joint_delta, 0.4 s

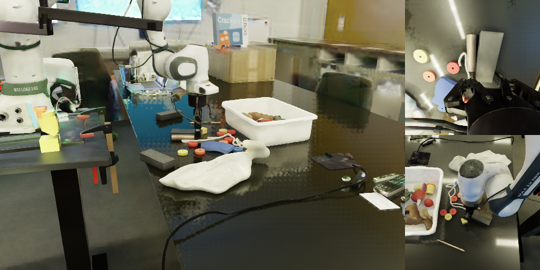R joints 6 48 2 -113 -7 161 32, 577 92 21, 0 0 -100, 31 95 0, 55. Camera 195 -1127 463, 30 90 -33, 95 -31 0

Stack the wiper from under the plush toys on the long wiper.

R501501499502500499500497
